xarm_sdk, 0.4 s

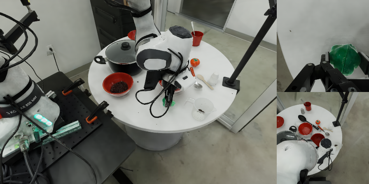R 439 -266 49, 0 1 -100, 83 55 1, 54. Camera 61 -467 594, 45 47 -75, 69 -72 -4
arm.set_servo_cartesian([438.6, -266.3, 48.7, 179.6, -0.4, 123.4])
arm.set_gripper_position(516)

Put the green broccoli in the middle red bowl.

arm.set_servo_cartesian([496.6, -242.3, 105.2, 180.2, -0.3, 118.5])
arm.set_gripper_position(128)
